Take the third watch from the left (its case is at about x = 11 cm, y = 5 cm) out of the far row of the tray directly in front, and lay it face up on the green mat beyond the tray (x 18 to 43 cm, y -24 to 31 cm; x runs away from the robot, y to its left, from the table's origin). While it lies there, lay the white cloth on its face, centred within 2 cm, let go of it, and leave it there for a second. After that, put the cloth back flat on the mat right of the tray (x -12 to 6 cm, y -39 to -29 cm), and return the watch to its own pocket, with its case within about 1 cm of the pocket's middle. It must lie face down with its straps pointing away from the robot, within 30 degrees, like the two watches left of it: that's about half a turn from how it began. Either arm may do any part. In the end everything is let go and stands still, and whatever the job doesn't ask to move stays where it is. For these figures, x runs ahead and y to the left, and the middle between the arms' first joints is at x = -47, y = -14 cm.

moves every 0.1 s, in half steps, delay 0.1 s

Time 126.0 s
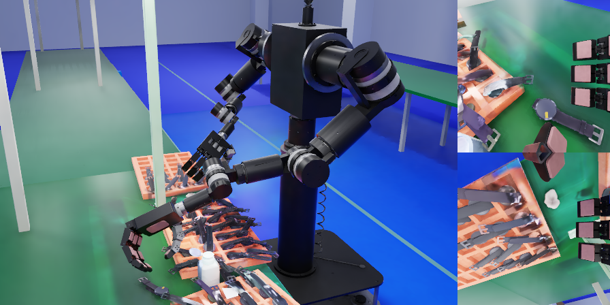C519 R469704747516588456406500466070e506646870 L443708571485596525566491575061e559640615

hold
hold
hold
hold
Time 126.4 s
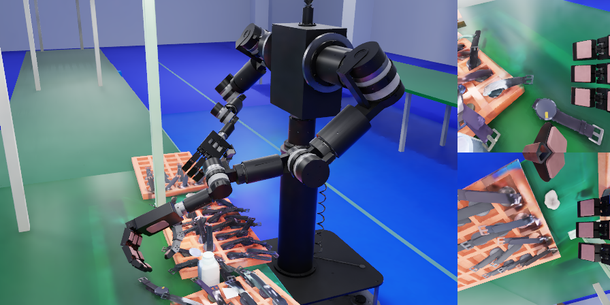C519 R469704747516588456406500466070e507647870 L443708571485596525566491575061e559640615

R492508499498502500500
R484518498498506502500
R482522499499508504500
R484520498496508503500
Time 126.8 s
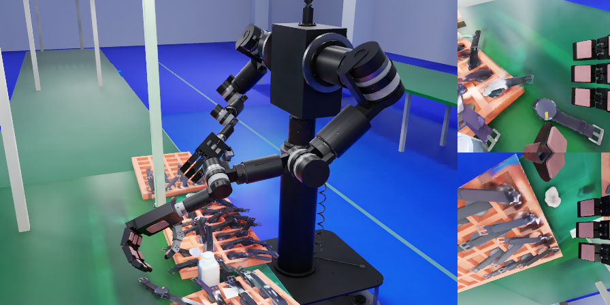C519 R466707747512588454405497469070e511649868 L443708571485596525566491575061e559640615

R488516498498506502500
R488516498498506502500
R486518498498506502500
R486518500498506502500
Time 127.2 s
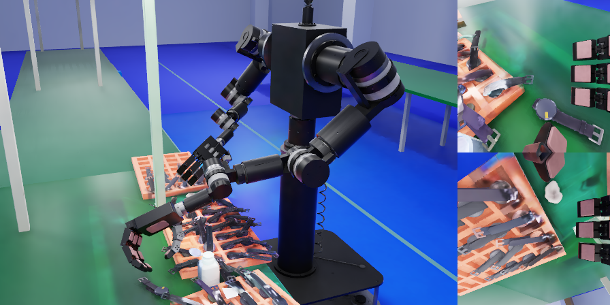C519 R463710746509588453404495473070e516651866 L443708571485596525566491575061e559640615

R488514498498506502500
R490514500498506502500
R490512500
R492510499498504500500
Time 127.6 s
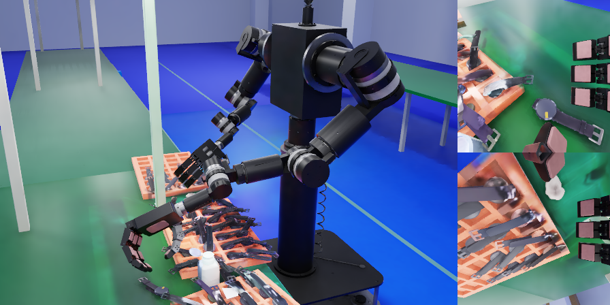C519 R460714746505587451403493477070e522654862 L443708571485596525566491575061e559640615

R492508499e520508487
R494510499500504500500
R494510499498504500500
R496506499
